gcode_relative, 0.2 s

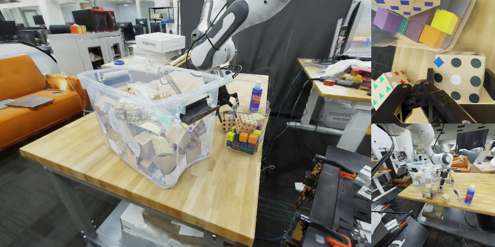R 551 -162 57, -50 4 -87, 77 48 -42, 63. Camera 241 499 433, 56 -66 -49, -77 -64 -2

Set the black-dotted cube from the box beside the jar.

G91 G1 X0.1 Y0.2 Z-8.5 A0.0 B0.0 C0.0 S23.5
